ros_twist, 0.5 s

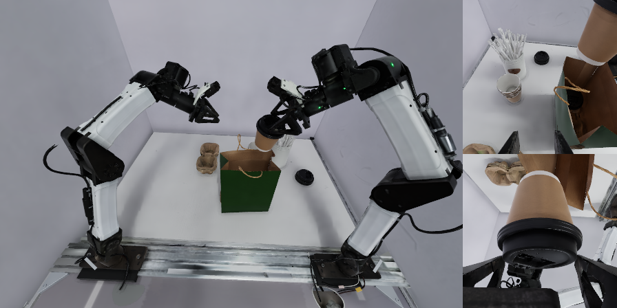R 262 -113 436, 24 72 -65, -97 18 -16, 77. L 365 73 380, 11 -85 -51, -99 -14 1, 30. Camera -177 12 696, 74 0 -67, 3 -100 3

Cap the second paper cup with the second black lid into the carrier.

right_twist: {linear: {x: -0.012, y: 0.072, z: -0.006}, angular: {x: 0.09, y: 0.00, z: 0.21}}
right_gripper: {position: 0.075}
left_twist: {linear: {x: 0.000, y: 0.000, z: 0.000}, angular: {x: 0.00, y: 0.00, z: 0.00}}
left_gripper: {position: 0.030}
